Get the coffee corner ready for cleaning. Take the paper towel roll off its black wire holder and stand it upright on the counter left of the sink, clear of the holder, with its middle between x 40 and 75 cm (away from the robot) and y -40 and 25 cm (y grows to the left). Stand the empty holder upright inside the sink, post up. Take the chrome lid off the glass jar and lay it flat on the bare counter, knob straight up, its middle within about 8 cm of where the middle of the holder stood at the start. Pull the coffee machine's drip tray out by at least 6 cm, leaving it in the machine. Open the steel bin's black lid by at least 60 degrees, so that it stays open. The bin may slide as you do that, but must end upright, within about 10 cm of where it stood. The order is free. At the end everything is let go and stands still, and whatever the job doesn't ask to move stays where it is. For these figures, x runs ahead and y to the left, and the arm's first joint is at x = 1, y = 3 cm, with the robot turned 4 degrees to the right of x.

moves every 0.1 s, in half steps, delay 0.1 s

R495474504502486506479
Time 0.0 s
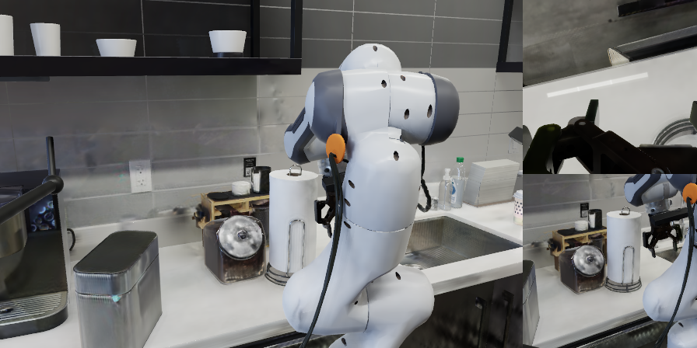C513 R559609526518598491402516485083e547513415

R493450508504470515479
R489424512506458521481
R486406511508452527491
R485396507508450527500
R483396504507448528500
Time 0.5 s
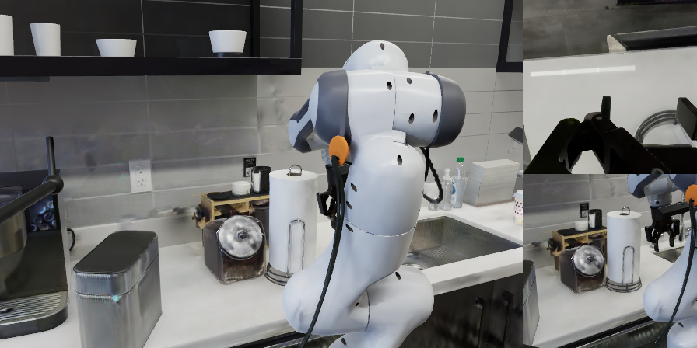C513 R558599529510599497407508464062e548513412

R481398505507448528500
R481400505506448526500
R481404508506448526500
R479404509504448527500
R478408515504448527500
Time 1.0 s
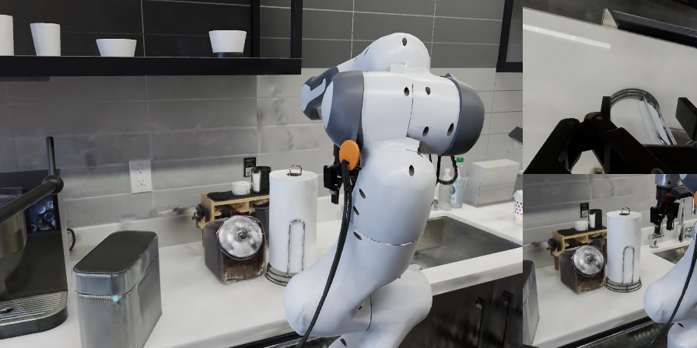C513 R556583531494600503422497437062e552514409

R477412519506448526500
R474420528504448525500
R472428538503448523500
R469440551503450523500
R466446560502452522500
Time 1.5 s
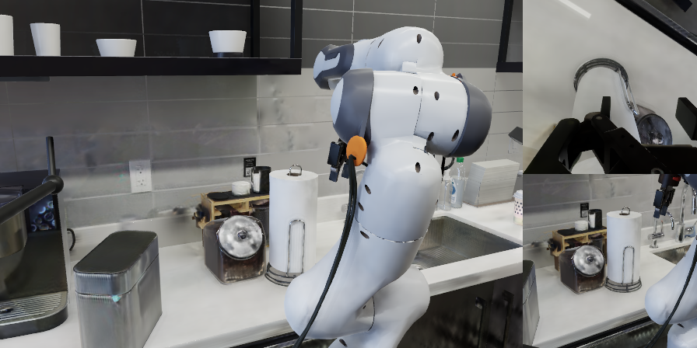C513 R551570534478597503446491416062e555514413

R464456570503452520500
R460462575503452520500
R457470583505454519500
R456476589504456517500
R454482593504456517500
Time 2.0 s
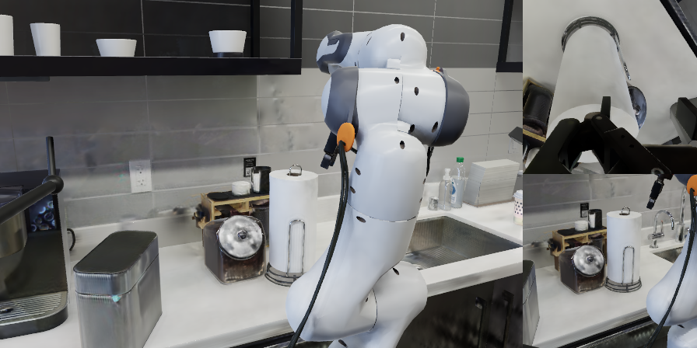C513 R543565546464593499473489404062e552514428

R454484596504456517500
R458486595504458515500
R465486587504462512500
R470486575505468509500
R484486554502476506500
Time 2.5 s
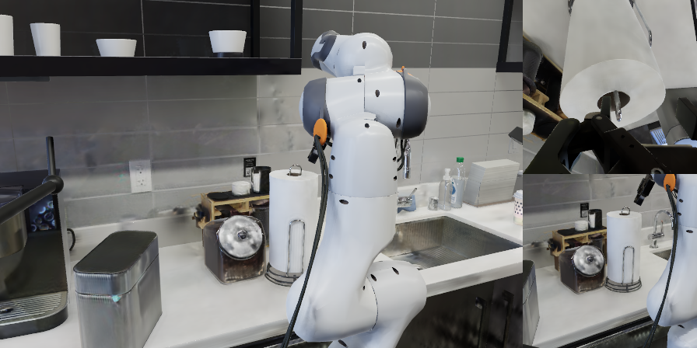C513 R534564560455589492496490401062e546516447

R491484543502480506500
R493482536502482506500
R493482533502484506500
R494484531504486505500
R495486529502488503500
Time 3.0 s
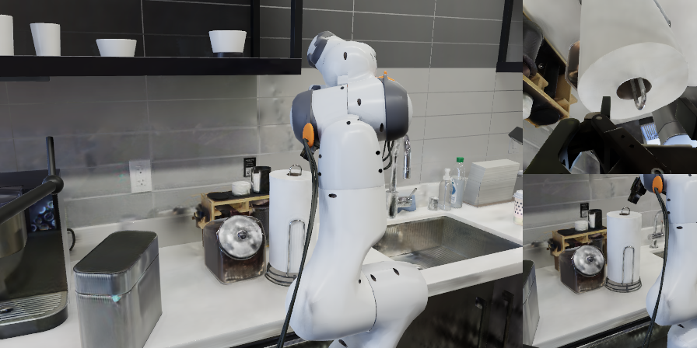C513 R531564566453587489506491401062e543520457

R494488528502488503500
R494488525501488504500
R494488525501488504500
R498490520501490504500
R498490514502492503500
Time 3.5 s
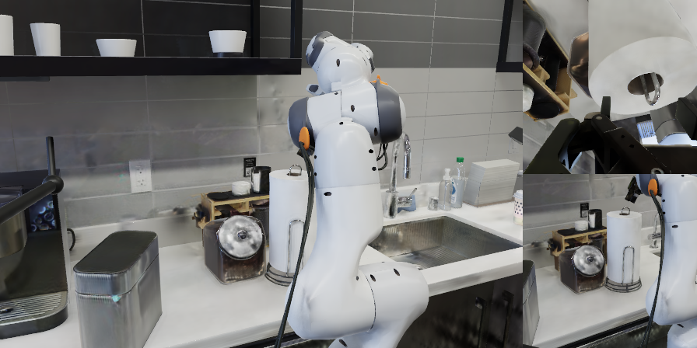C513 R530564569452587487511491401062e542523462

R500488510501494502500
R499486506
R498486504
R498486504
R501490504
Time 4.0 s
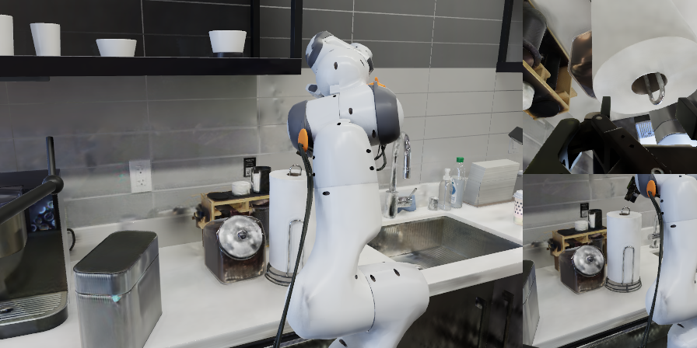C513 R529563570452587486513491401062e542524465

R501494504
hold
hold
hold
hold
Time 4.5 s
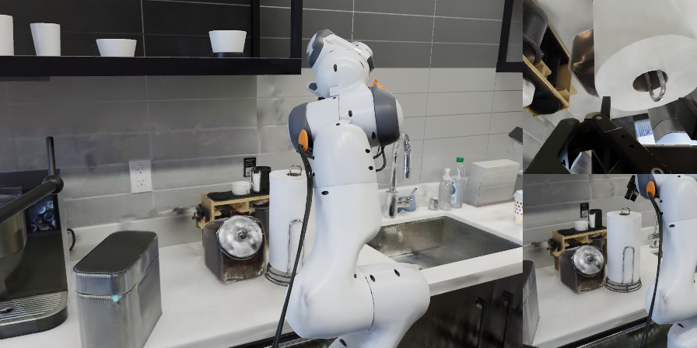C513 R530562570452586486514492401062e542525466

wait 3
R475510510500504500500
R452520523500506500500
R443536531500508500500
R441550535502510499500
R459564525502510499500
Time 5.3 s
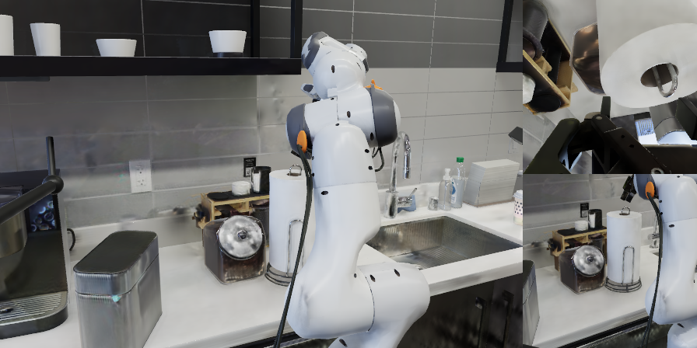C513 R524565573452586486514492401062e541526467

R476572514500510500500
R489568506500510500500
R497560500500508500500
R496552495
R495546494
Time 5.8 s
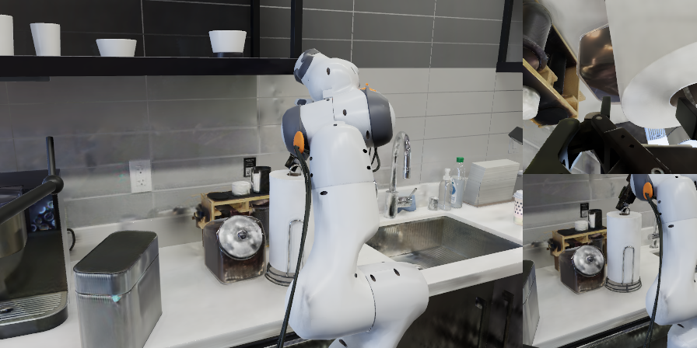C513 R521576576451586486511490401062e539526468

R494532492
R495520491
R495512491506502498460
R497508493506502498460
R498510491503502498460
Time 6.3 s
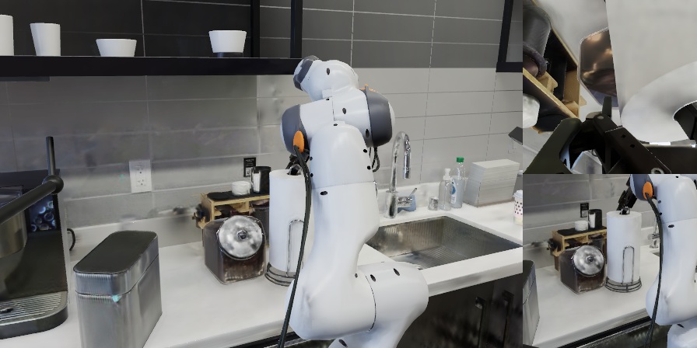C513 R521578576451586488510492401050e539526467

R500514490502502499460
R500514490497500500460
R501514492497500500460
R501514494496500501460
R502514496
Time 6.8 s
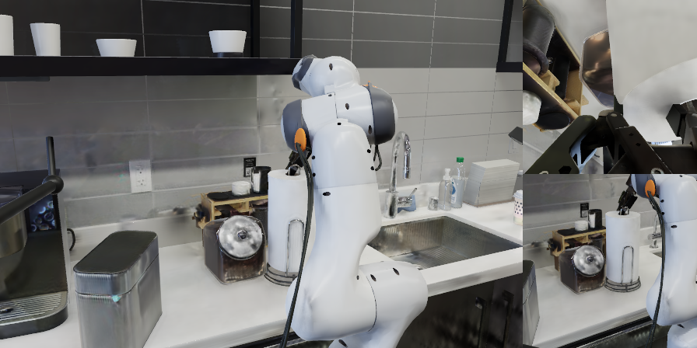C513 R521578575451586490510494401042e539524463

R500514497
R500514497
R500514497
R506494498497512500490
R512474498497526500490
R516454500496538498490
R520434499497546500490
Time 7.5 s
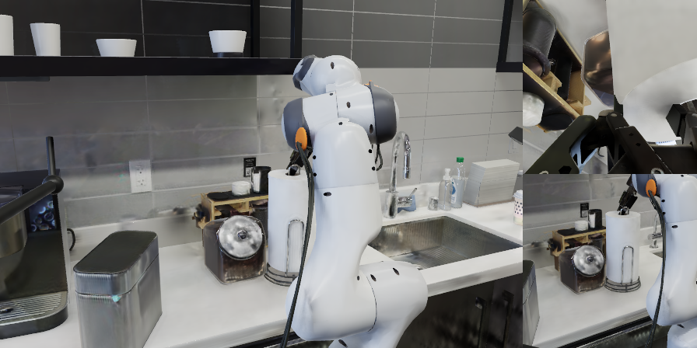C513 R522578575450587492502493400042e540522461

R518416501498550501490
R517404499500552503490
R510422497500538503490
R506444498501524502490
R503464500501514502490
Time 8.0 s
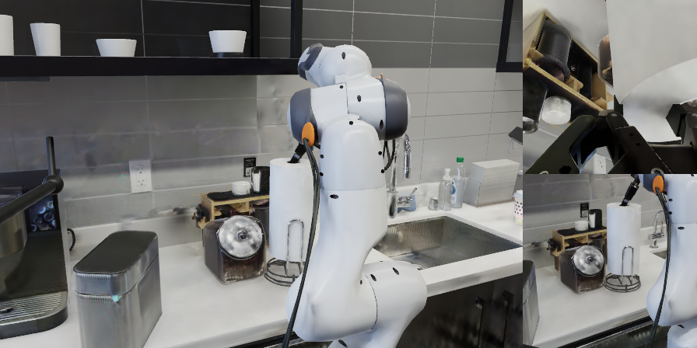C513 R524568575450587503480492402042e542519454

R502478506500510500490
R502480509500508500490
R502478509500508500490
R502478509500506500490
R501478507
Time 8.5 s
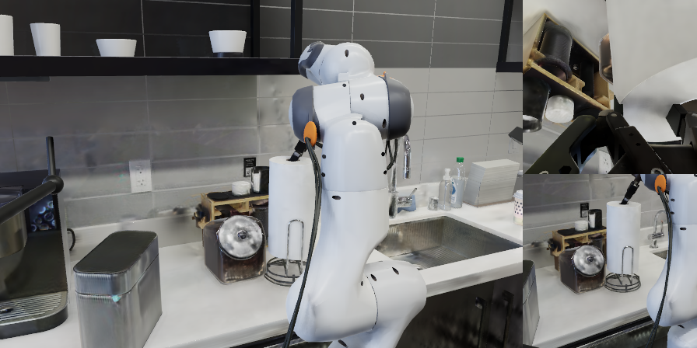C513 R525567575450586505476491403042e542518453

R501482507
R499488506
R498494501
hold
hold
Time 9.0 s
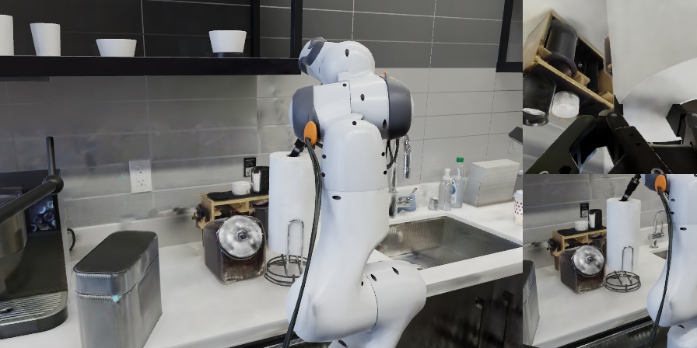C513 R525564576450586507475493403041e542518452

R499504498
R500504500
R501504502
R501504504
R501502504
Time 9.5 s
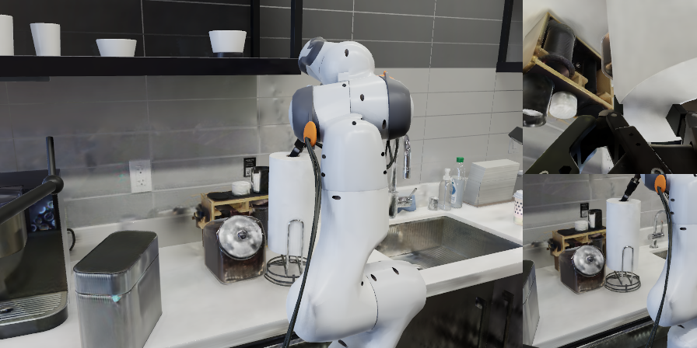C513 R525565575450587505475492403041e542518453

hold
hold
hold
hold
hold
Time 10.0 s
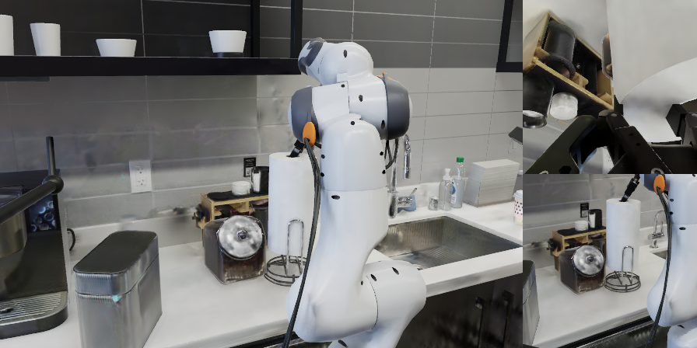C513 R525565576450587505475492403041e542518453

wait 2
R506482495501516502490
R512464493501534502490
R515448490503548500490
R518438483503556500490
R513438474503558500490
R509442470503558500490
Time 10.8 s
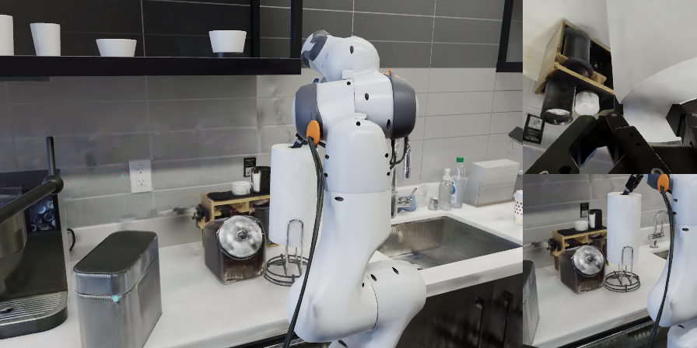C513 R529556577453587517452491413041e544517447

R508448468502558499490
R506452469502558499490
R508452471503558500490
R507450474504556499490
R508442471506550501490
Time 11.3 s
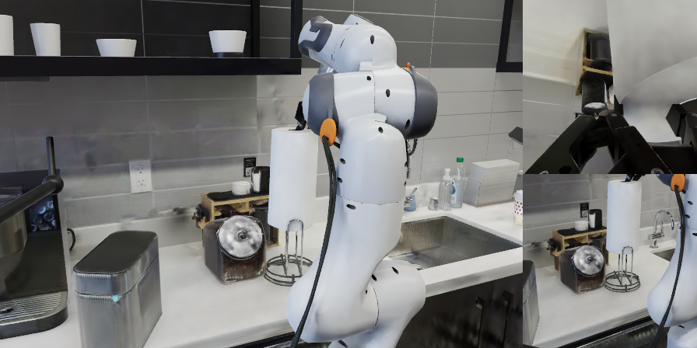C513 R532544575462587532424490436041e548514436

R508434471507544499490
R506424472508540501490
R506416472511536501490
R508410471512532503490
R508406471515530503490
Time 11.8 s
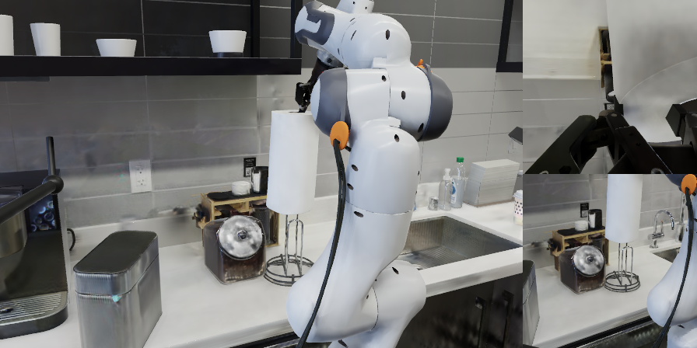C513 R535530570470586542411490456041e550513428

R511406466518528503490
R511408463519526505490
R513410459521522507490
R515414455522520505490
R513414456519514505490
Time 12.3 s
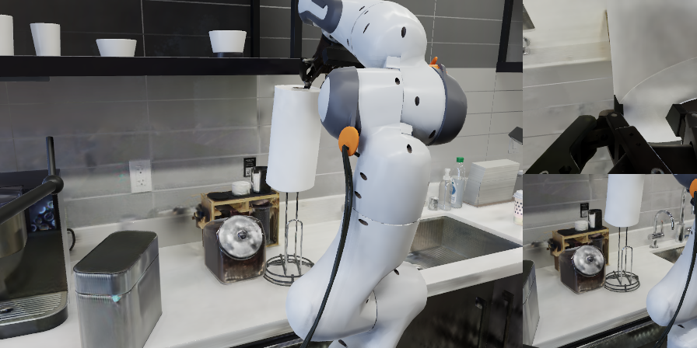C513 R538513563472580553406489468041e552513420

R510414458518510503490
R512416467514508502490
R516420475510506500490
R535442493506506498490
R555462508502506496490
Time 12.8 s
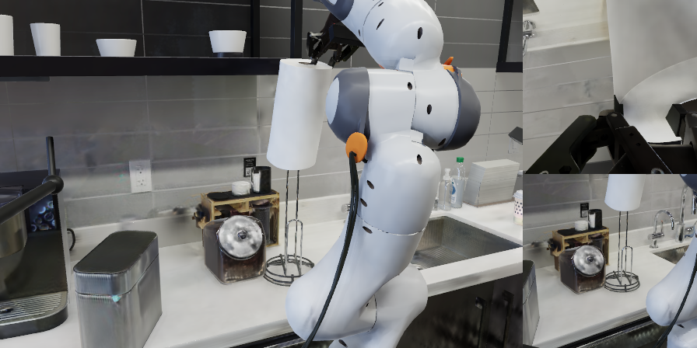C513 R542498556472575560405488471041e554514416

R574480528499508496490
R585492542498508494490
R588496553497506493490
R589498554498504491490
R586498557498504491490
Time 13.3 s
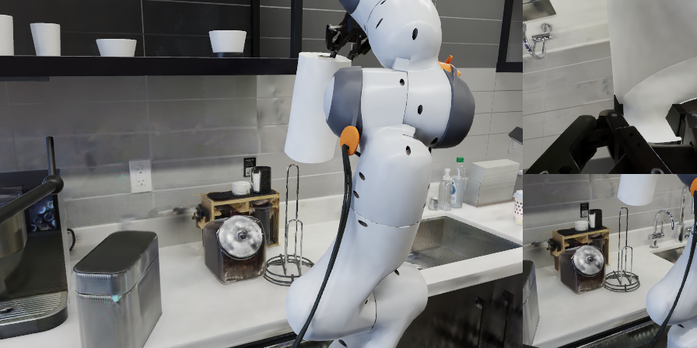C513 R557496560475576560404487477041e553513423

R583498556498504491490
R573506557498506491490
R566512557497506490490
R553524560497506490490
R544534562497506490490
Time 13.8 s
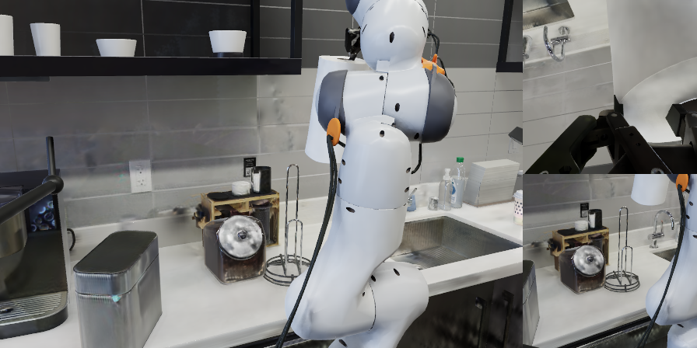C513 R570498568479578559403488481041e552514434

R533546563497506493490
R523552564497506493490
R514560568499506493490
R508562571502506493490
R505568573502506493490
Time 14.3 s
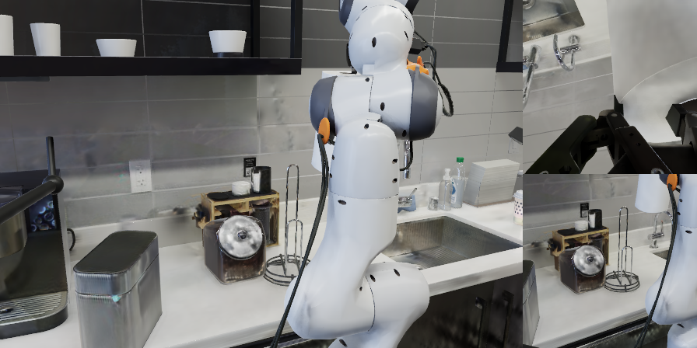C513 R572509578483582555402490485041e549516443

R499576570501508494490
R494578569502508496490
R491578566502508496490
R490578564502508496490
R489578563502510496490
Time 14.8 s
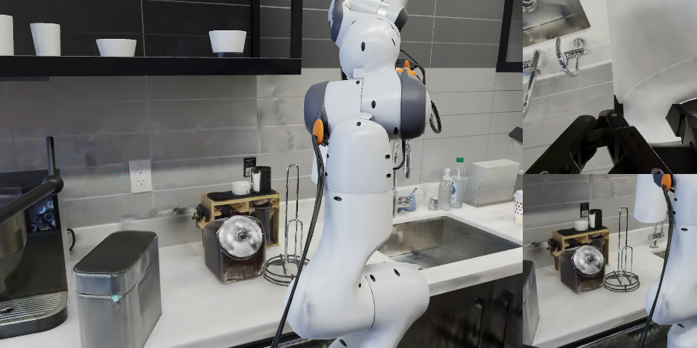C513 R572523590486583554401491488041e547517449

R489576563499510496490
R489576563499510496490
R487576564501510494490
R488576566502510496490
R489578563502510496490
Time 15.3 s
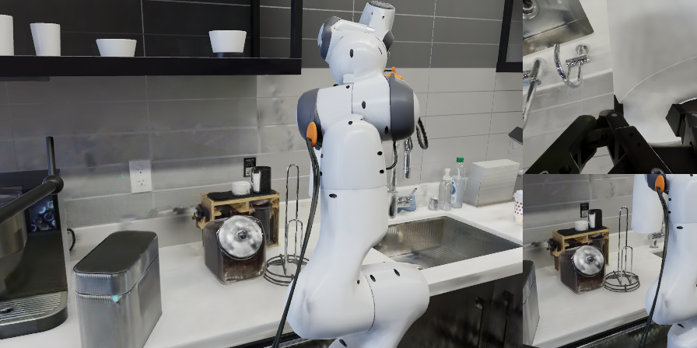C513 R569538601490585551401493493041e545520456

R491578559502508496490
R492580555503508498490
R494582551503508498490
R497584544503508498490
R497586538502508499490
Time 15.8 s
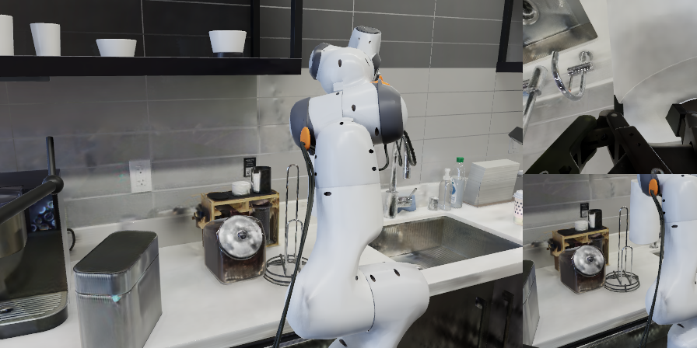C513 R568554610494587549400495497041e542524463

R499588534502506499490
R500590528504506499490
R503590526504506499490
R502588522504506499490
R501564514
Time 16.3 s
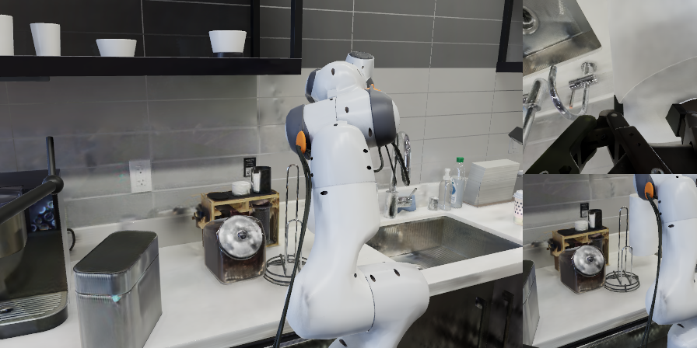C513 R569572615496588548400496500041e541526468

R499556511
R499546508
R499544506504502499490
R498534504
R497530502
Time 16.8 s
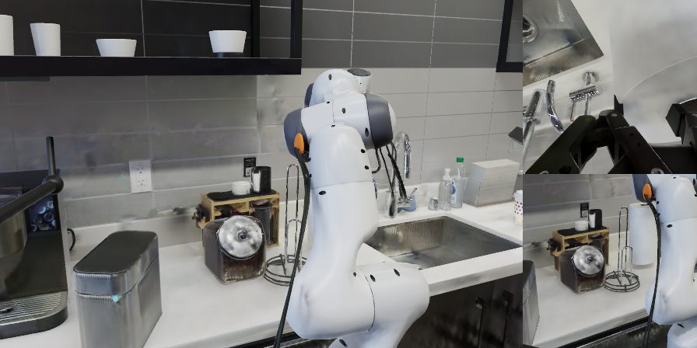C513 R570582617497588547400496502041e540528470

R497526502507500499490
R496524501507500499490
R497522500507500499490
R496520498506498498490
R496520498506498498490
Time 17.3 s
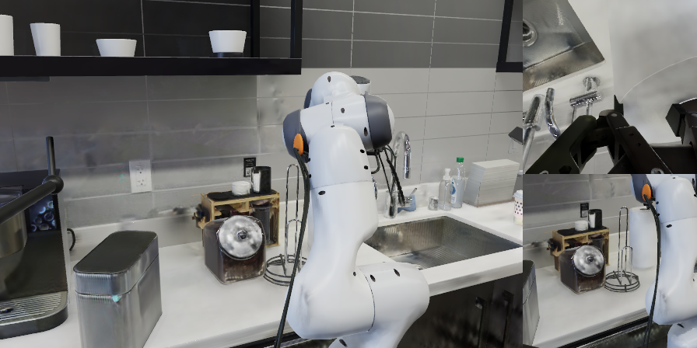C513 R570586617498588547400496503041e540528470

R494520499506498498490
R494514499506498498490
R494510499506496498490
R494508499506496498490
R494508499506496498490
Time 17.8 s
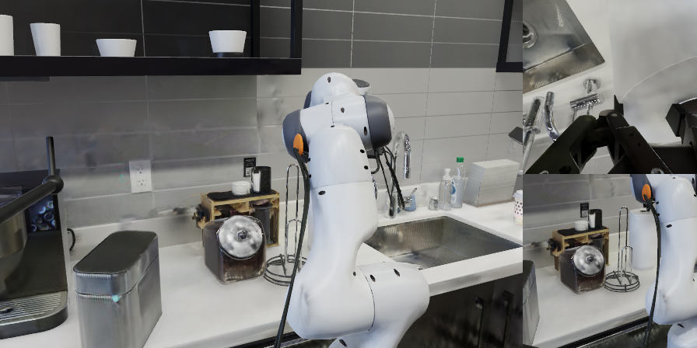C513 R570588617498588547400495504041e540528470

R494508499506496498490
R494508499506496498490
R495508497
R497506493
R498508491
R498508491
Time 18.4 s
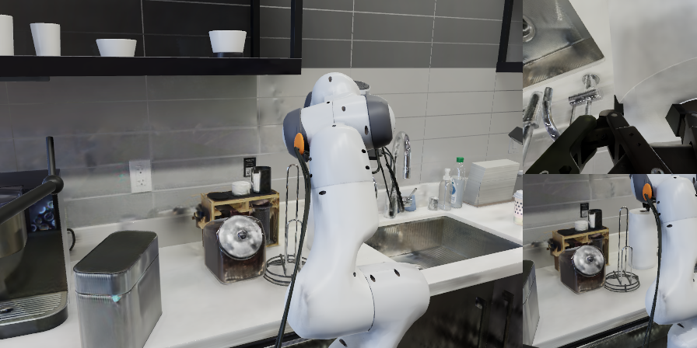C513 R569588618498587550400496502041e540528470

R498508494
R499508496
R499508496
R499508496
R499504496496500501522
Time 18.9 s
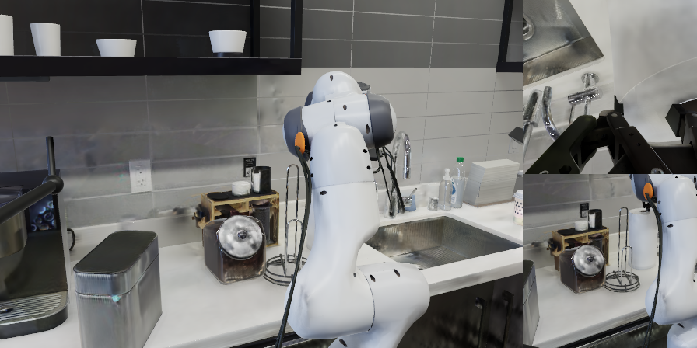C513 R569588617498586551400496502041e540527469

R499502496496500501522
R499502496496500501522
R500498497497500500515
R504466499499502498505
R507438502
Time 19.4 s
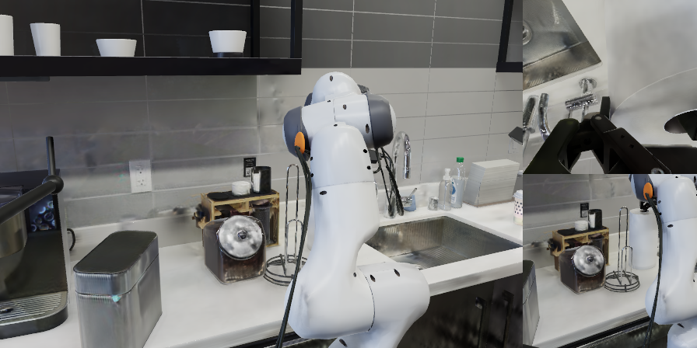C513 R568590617497587549400496501063e540527468

R507420492
R506410482
R508408471
R507408464
R506430472
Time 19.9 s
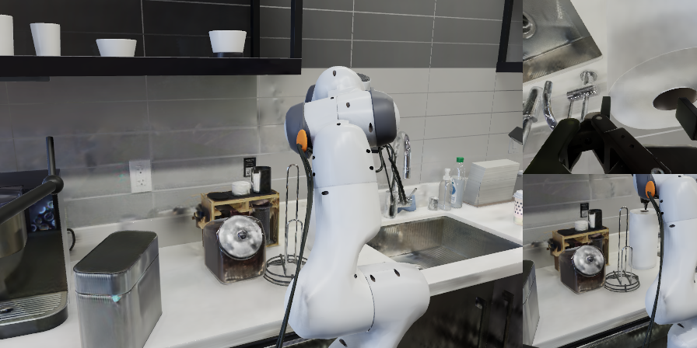C513 R569579614497587550400497500062e541525465

R503450482498506501500
R503470490498506501500
R503482498498506501500
R503486498498506501500
R504484499498506501500
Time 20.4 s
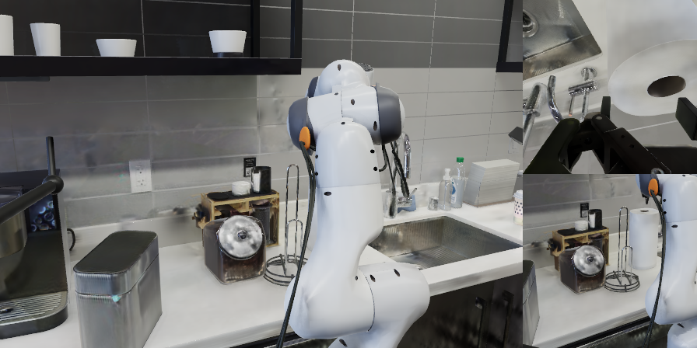C513 R569575612497587550400496500062e542523463

R504484499
R503484500
R501488502
R500492503
hold
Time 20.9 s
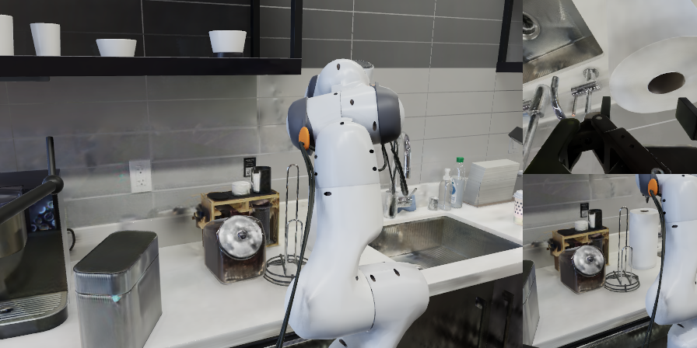C513 R569573611497587549400496502062e541523462

hold
R502502503
R502504503
R502504503
R502504503
R502504503
R502504503
R502502503
hold
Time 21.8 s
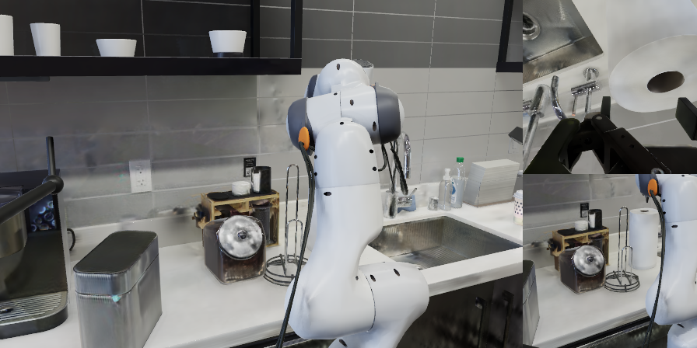C513 R569573611497587549400496502062e542523462

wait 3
R498496494501498502500e502496493
R486488473501490504500e511484468
R469474438503478510500e522468434
R442456395504464515500e533450387
R409438348508450519500e540436335
R378426306513438520500e541434288
